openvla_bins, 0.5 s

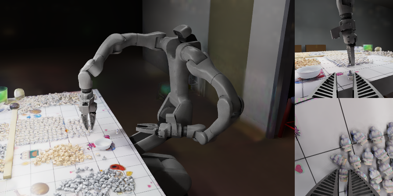R -343 175 1814, -1 89 46, -100 2 -6, 19. L -46 167 1719, -99 -7 13, 15 -34 93, 32. Base. Camera 805, 0 -94 -34

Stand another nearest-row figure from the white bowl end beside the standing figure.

130 125 126 127 128 127 37 128 128 128 128 128 128 71 128 128 128
